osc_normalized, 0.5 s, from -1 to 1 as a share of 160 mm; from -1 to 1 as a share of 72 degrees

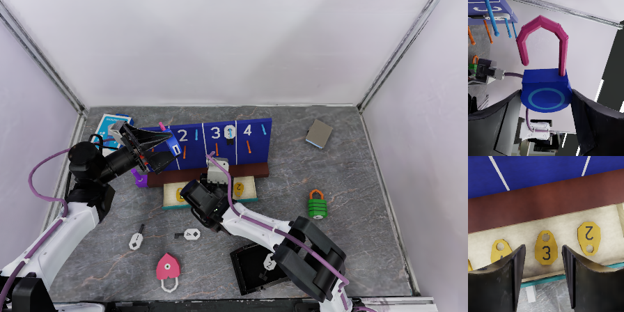R 373 14 42, 79 -8 -60, -10 -99 0, 49. L 394 126 299, 60 -80 -2, 21 13 97, 62. Camera 56 -23 877, 47 -2 -88, -2 -100 1

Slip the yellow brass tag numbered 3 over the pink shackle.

[0.000, 0.000, -0.015, 0.000, 0.000, 0.000, -0.12, 0.000, 0.000, 0.000, 0.000, 0.000, 0.000, 0.51]
